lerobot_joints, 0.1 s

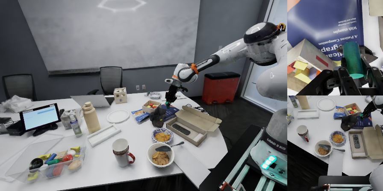R joints -64 65 58 -105 -45 137 -65, 636 -41 137, 8 37 -92, -97 25 1, 30. Camera 12 584 626, 77 -48 -41, -56 -83 -7
{"j1.pos": -63.9, "j2.pos": 64.9, "j3.pos": 58.3, "j4.pos": -104.9, "j5.pos": -45.1, "j6.pos": 137.4, "j7.pos": -64.8, "grip.pos": 34}

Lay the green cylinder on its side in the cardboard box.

{"j1.pos": -56.0, "j2.pos": 41.3, "j3.pos": 51.7, "j4.pos": -120.5, "j5.pos": -57.1, "j6.pos": 135.8, "j7.pos": -43.2, "grip.pos": 0}
